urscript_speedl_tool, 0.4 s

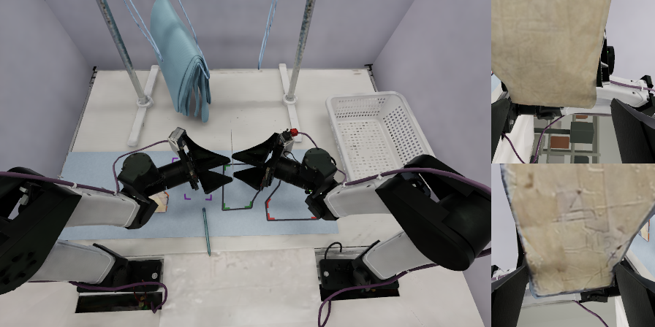R -2 531 260, -90 7 42, 1 99 -14, 80. L -38 523 243, 91 2 42, -1 -100 7, 90. Camera 692, 2 90 44, 100 -3 0

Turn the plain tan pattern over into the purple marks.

speedl(in_tool([0.000, 0.000, 0.000, 0.00, 0.00, 0.00]), a=5) # right
rq_move(143) # right
speedl(in_tool([-0.017, -0.004, 0.009, 0.01, -0.03, 0.00]), a=5) # left
rq_move(0) # left
